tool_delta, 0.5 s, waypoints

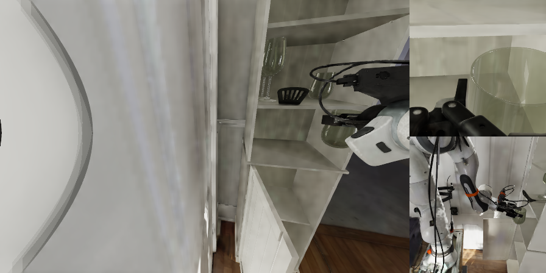R 418 114 384, 32 21 92, 95 -3 -32, 75. Camera 704, -1 38 92, 100 3 0

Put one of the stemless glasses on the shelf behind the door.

R273474545515498501460
